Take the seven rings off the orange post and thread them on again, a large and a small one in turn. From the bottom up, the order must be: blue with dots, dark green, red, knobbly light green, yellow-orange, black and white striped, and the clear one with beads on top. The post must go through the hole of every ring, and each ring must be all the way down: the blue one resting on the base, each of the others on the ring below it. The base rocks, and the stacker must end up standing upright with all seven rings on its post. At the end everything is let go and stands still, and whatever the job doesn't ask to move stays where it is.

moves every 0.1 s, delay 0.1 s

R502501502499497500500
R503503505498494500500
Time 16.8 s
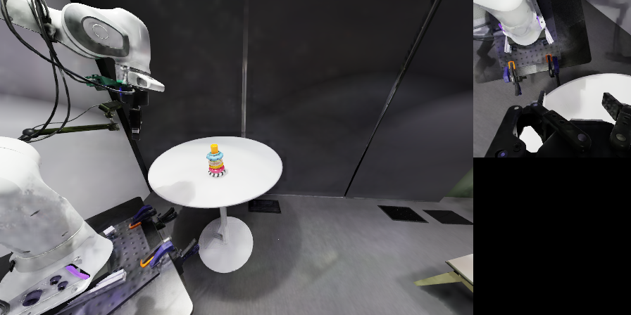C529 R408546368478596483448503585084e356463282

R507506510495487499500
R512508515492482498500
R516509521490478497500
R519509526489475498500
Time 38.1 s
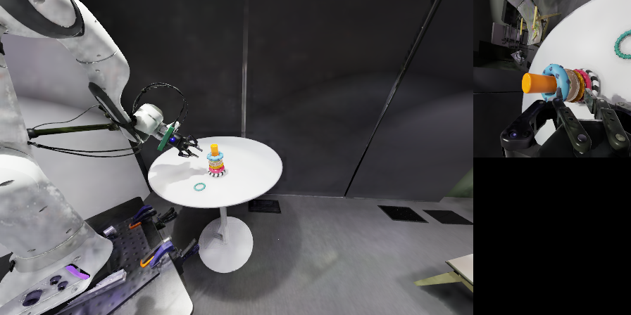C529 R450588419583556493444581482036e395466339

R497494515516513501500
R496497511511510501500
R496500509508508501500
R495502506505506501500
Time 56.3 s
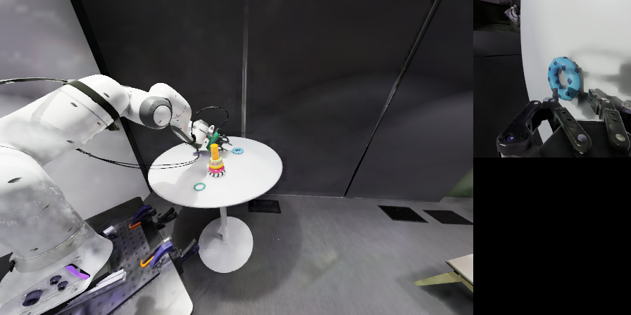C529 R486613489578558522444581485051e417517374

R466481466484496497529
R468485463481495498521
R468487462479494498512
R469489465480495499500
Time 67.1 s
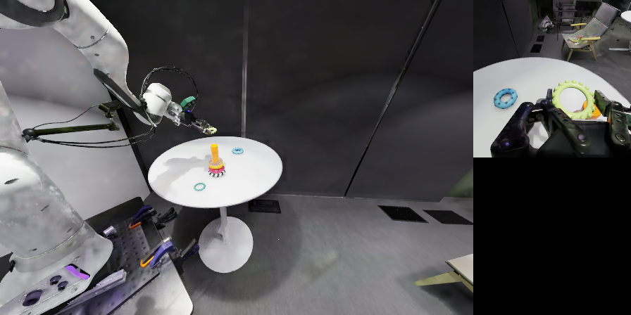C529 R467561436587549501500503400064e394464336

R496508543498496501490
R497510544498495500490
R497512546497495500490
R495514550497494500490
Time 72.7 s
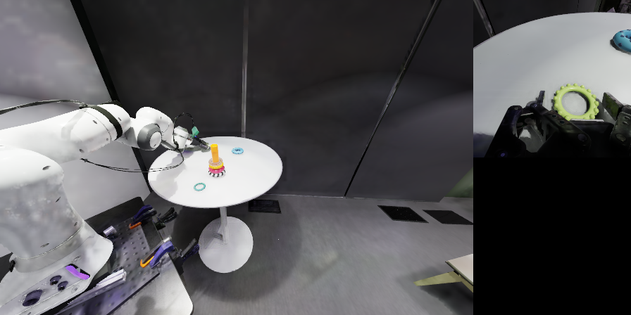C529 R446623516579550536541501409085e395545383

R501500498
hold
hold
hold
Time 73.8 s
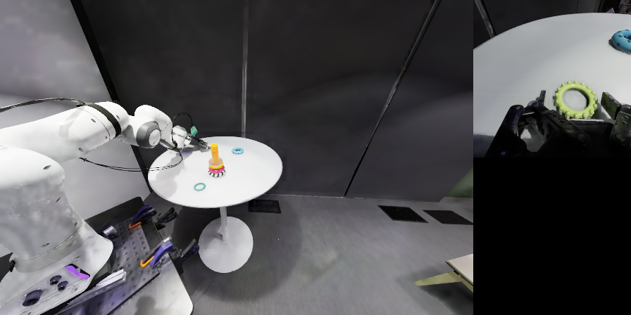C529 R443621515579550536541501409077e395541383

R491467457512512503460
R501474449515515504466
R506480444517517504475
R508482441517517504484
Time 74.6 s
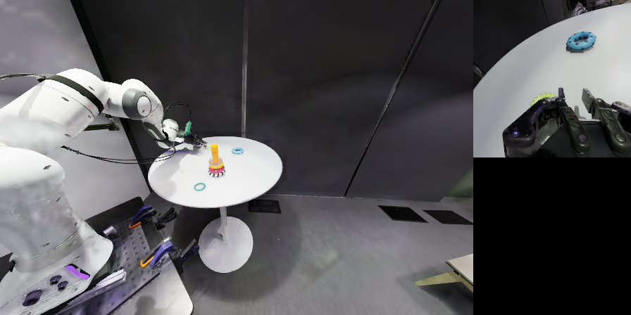C529 R442609495585546525510532406030e395513380

R505479441519517505500
R505480441519517505500
R505481441519517505500
R505482441520517505500
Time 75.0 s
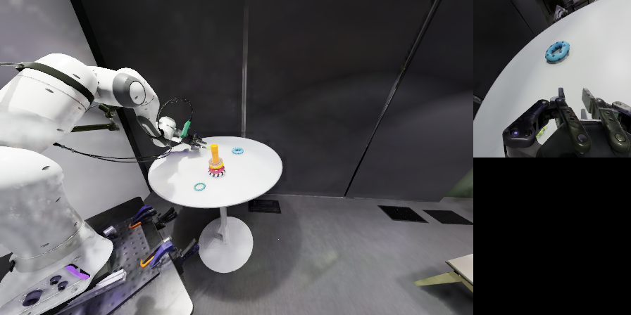C529 R444605482587546517491549414030e395503375

R505483442520517505500
R504483442520518505500
R504484442520518505500
R504484443520517504500
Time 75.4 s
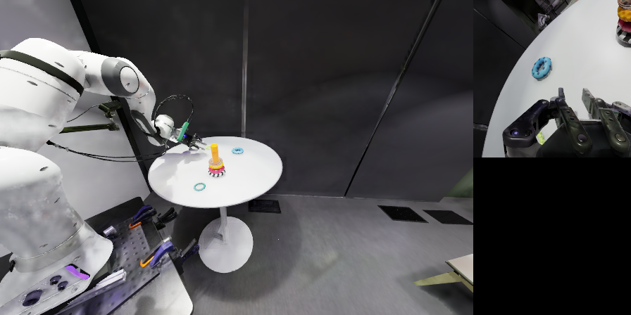C529 R446602469587548509473564428030e395494371

R504485444520517504500
R504486443519517504500
R504486443519517504500
R504487444520517505500
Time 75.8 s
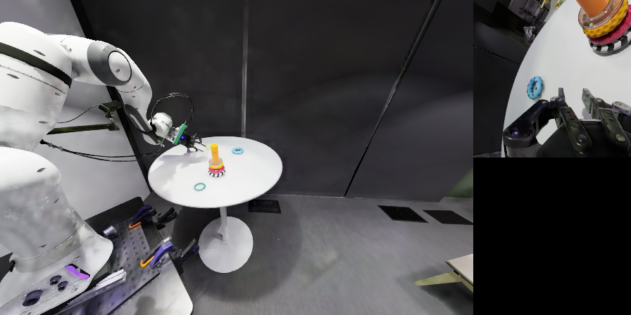C529 R448600456587550502458575449030e396487365

R504487444520517505500
R503488445521517505500
R502490448520516505500
R500492459515511504500
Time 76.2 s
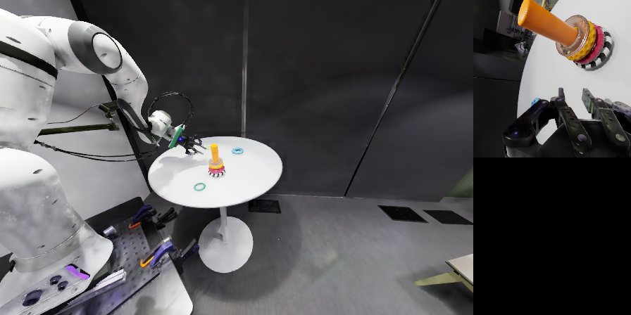C529 R450598442585553495448581473030e396480359

R500493463513509504500
R499494467512508504500
R500495469511507504500
R500495472510506503500
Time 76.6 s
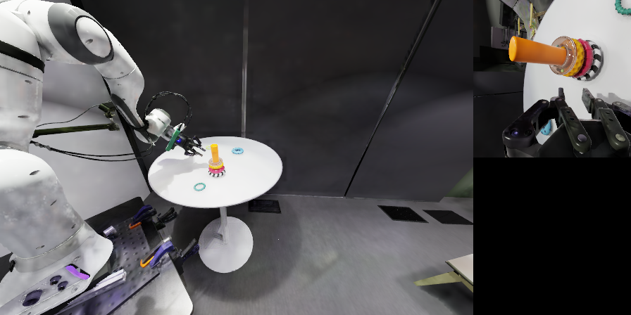C529 R451596434583556492444582489030e396475354

R499495478508504503500
R498496480507503503500
R498496481506503503500
R499496481506503502500
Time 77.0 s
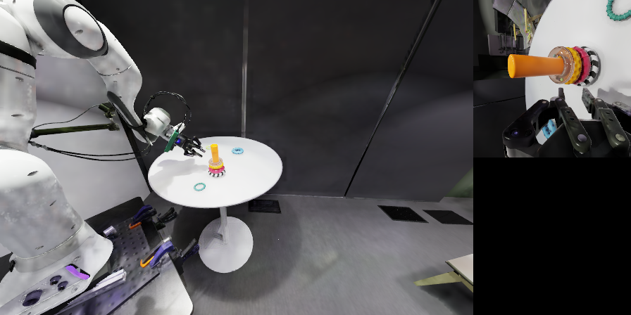C529 R451596430581558491442581498030e396473351

R499496481506503502500
R499497482506502502500
R499497483505502502500
R499497485504501502500
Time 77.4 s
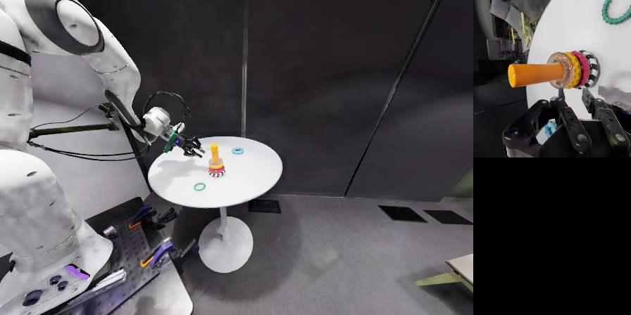C529 R452595427581558491442581504030e396472349

R498497487503500502500
R498498489502500502500
R498498490
R498498491
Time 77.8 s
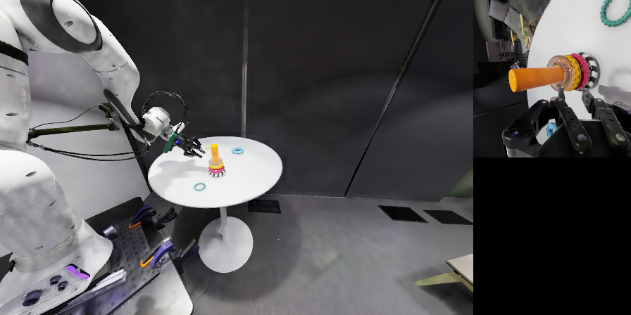C529 R452595426580559490441581505030e395471348

R498498491
R498498492
R499498494
R499498497
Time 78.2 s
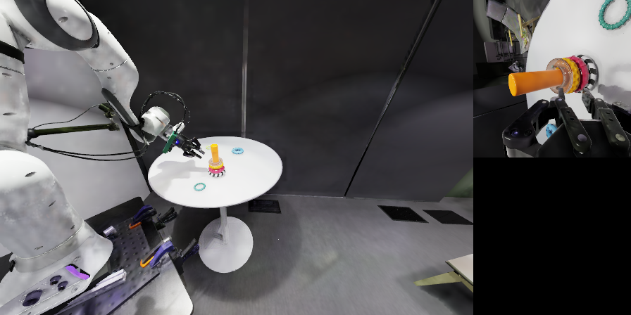C529 R451595424579560491440580506030e395470347

hold
R499500502
R500501503
R501501503
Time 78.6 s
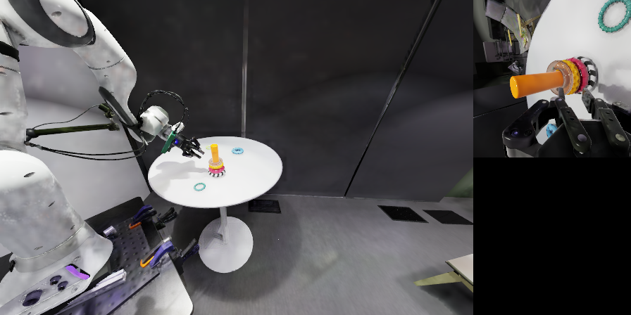C529 R451594423579561491440580507030e395469345

R502501502
R502501502
R501501502
R501501502
R501501502
R501501502
R501501502
R501501502
R501501502
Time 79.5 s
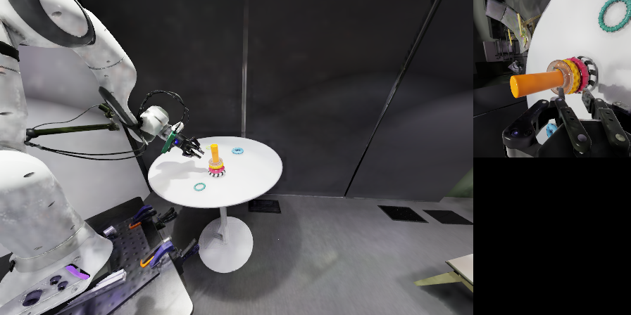C529 R451594423579560492440580506030e395469345

R501502502
R501501502
R501501502
hold
hold
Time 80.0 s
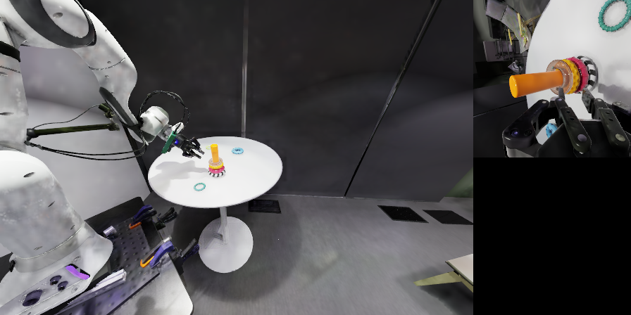C529 R451595424579560492440580506030e395469346

hold
hold
hold
hold
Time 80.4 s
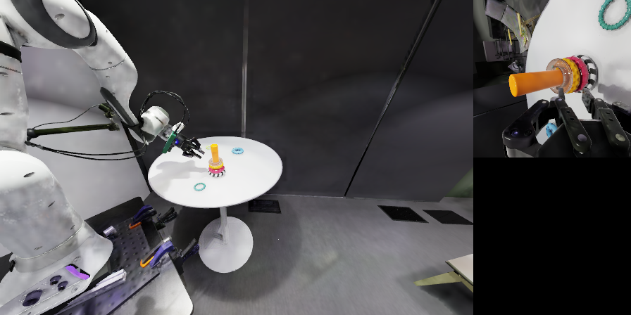C529 R451595424579560492440580506030e395469346

hold
R507505498
R515511497
R520515496
R520517497
R516515499
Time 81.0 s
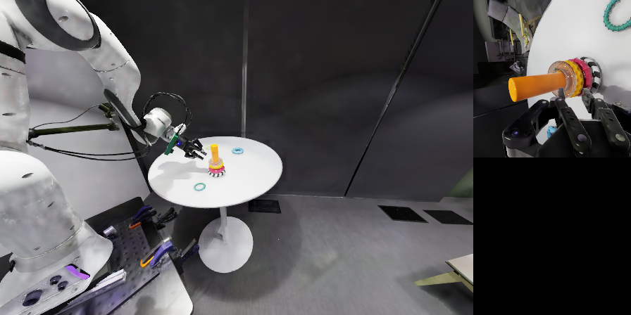C529 R455597423580559491441581506030e397470347

R512513501
R509511503
R507509503
R507509503
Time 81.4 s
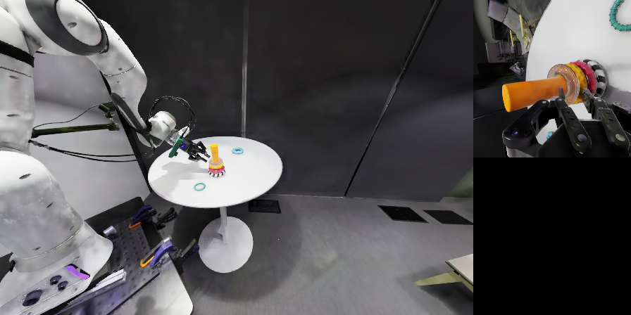C529 R459600422580559490441581506030e399472349

R505507502
R505507502
R505507502
R505507502
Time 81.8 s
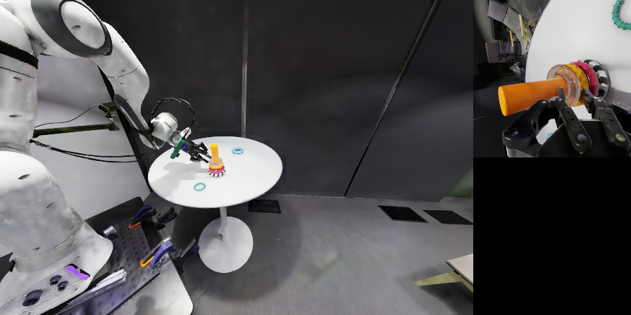C529 R461602422580559490441581506030e400473350

R503506502
R502505502
R501503502
R500503502
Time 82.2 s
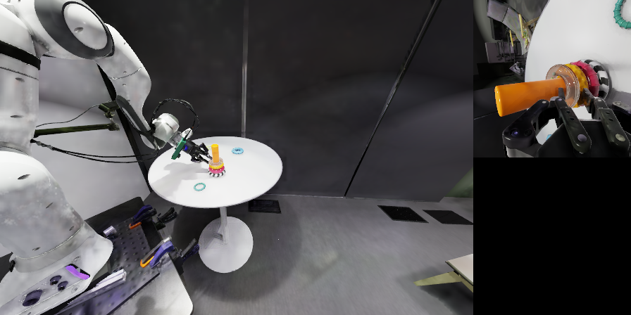C529 R462603422580559490441581506030e401474350

R500502501
hold
R500500500501499500470
R499500500501499500470
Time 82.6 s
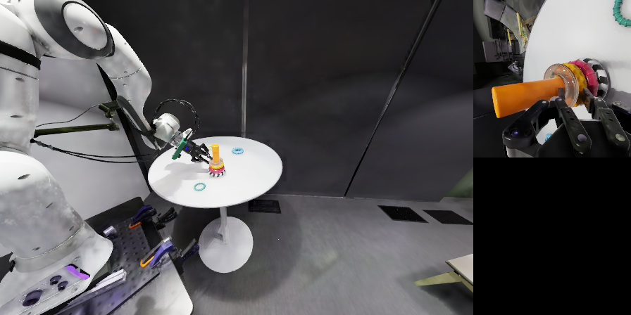C529 R463603423579560491440580506029e401474350

R499500499500500500473
R499500498500500500478
R498500498500500500478
R498500498500500500478
R498500498
R498500498
R498500498
R499499498
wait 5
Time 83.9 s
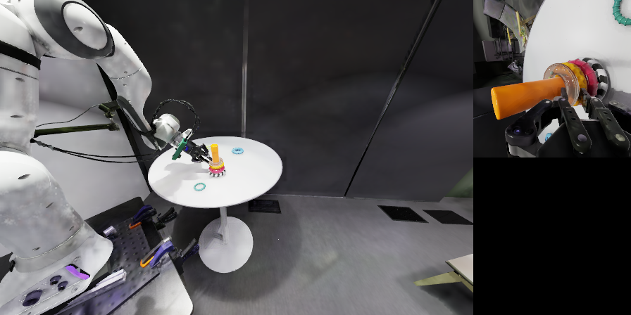C529 R462603423579560492440580507022e401474350

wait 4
R499492499
R499485499
R499475499
R498467499
R498454498
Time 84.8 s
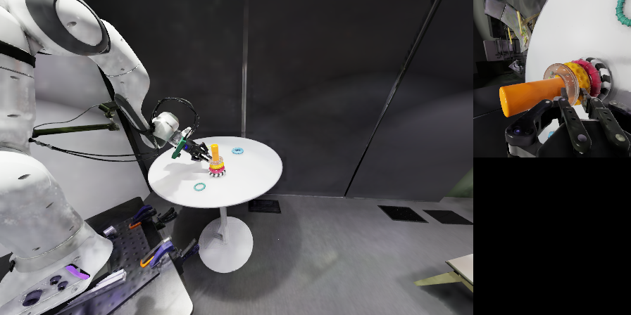C529 R463600423580560493441580508022e400472348

R497443496
R496435496
R496430494497500501490
R496429494497501501490
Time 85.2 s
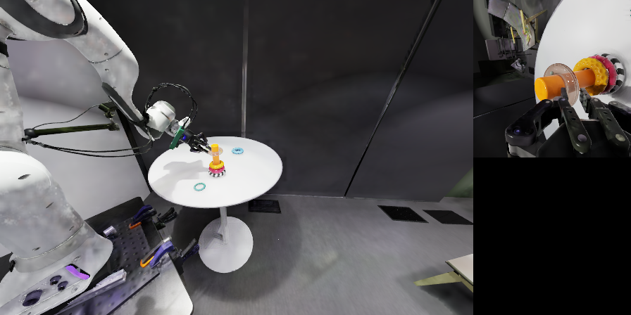C529 R463585424580560494441580508022e396466340

R497430493497501501490
R501441510496501501490
R506452526496501501490
R509474540496501502490
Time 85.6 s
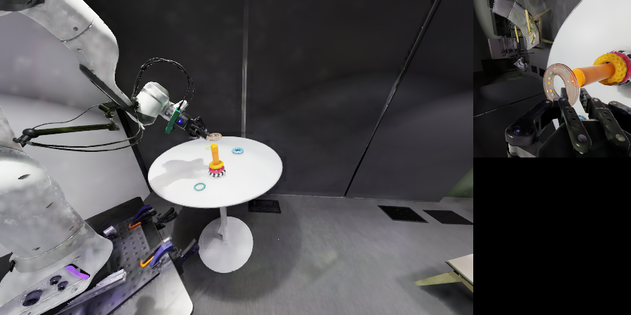C529 R463564425580559495441581508022e391461330

R512493549496502502490
R514507553496502502490
R511514544496503503490
R511520545496503503490
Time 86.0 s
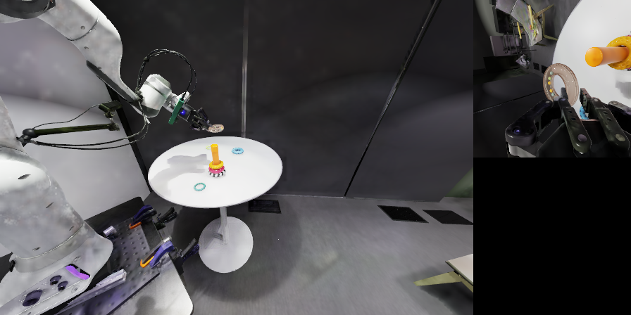C529 R465558435581559496442581508022e392463334

R511523546496502502490
R511524550496502502490
R509520541496502502490
R509527539496502501490
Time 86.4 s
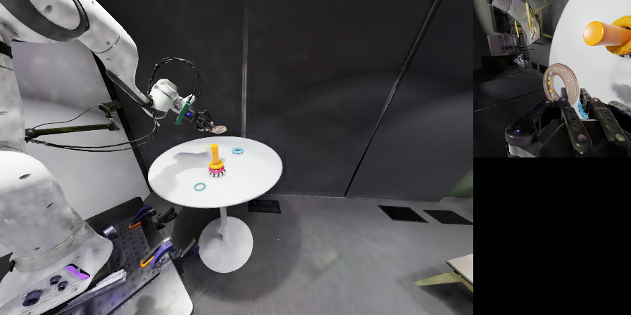C529 R468563446580560496441580508022e396468344

R509533536496502501490
R510539537496502501490
R509532531496502500490
R510536527497501499490
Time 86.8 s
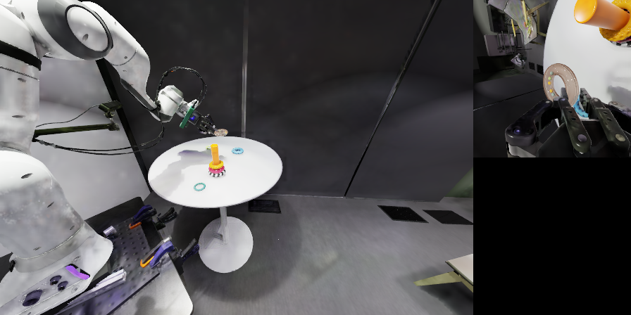C529 R469571454579561495439579508022e400475352

R510540524497501499490
R509545523
R508537520
R507539521
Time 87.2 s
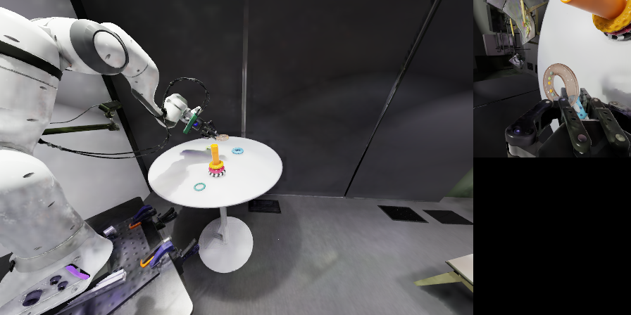C529 R470581458579561493439579506022e402482359

R508542522
R508547524
R507539521
R507542522
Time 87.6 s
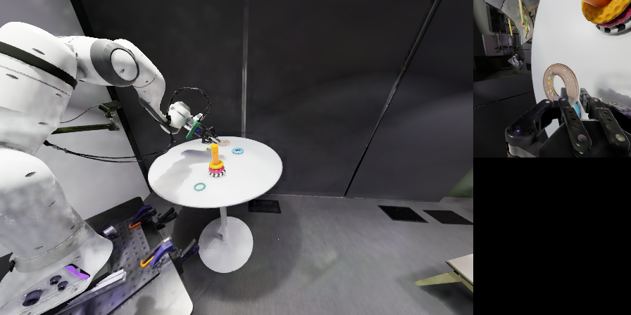C529 R471592461579561493440579505022e404489365

R508544523
R508545523
R507546520
R507543518
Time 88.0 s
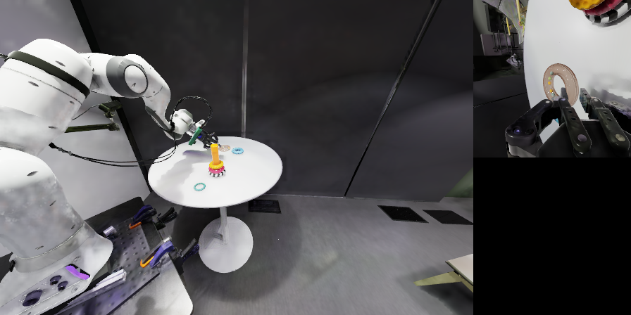C529 R472603464579561492439579505022e405497370

R506537516
R506531514
R505525512
R505522511
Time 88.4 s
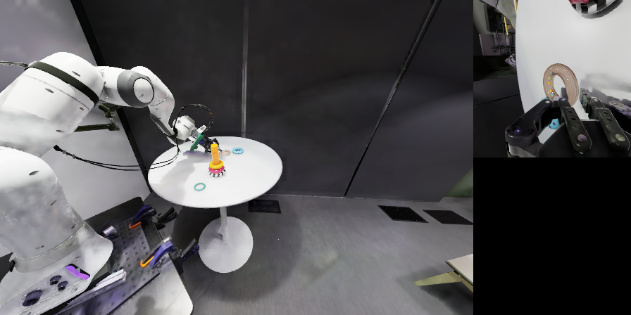C529 R472612466579561492439579505022e406504373

R505519510
R504518509
R504516508
R504516508
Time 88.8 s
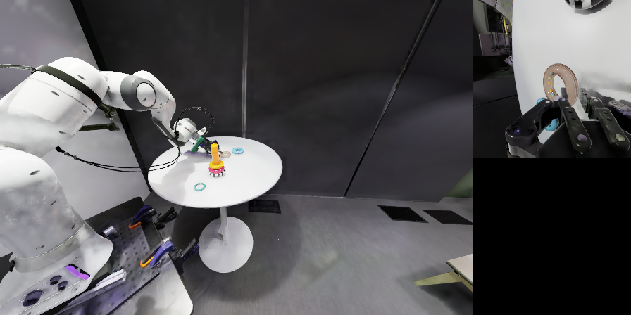C529 R472616467579561492440579505022e406507375

R504517508
R504516508
R504513507
R504511507
